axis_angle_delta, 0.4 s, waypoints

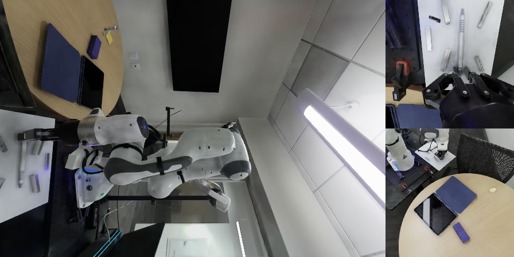R 150 251 23, -10 0 -100, 1 100 0, 28. Camera 147 731 499, 7 -100 3, 1 3 100

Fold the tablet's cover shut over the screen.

position: 0.8 -0.2 4.5; rotation: -0.99 0.05 0.11 0.8; gripper: 2.8
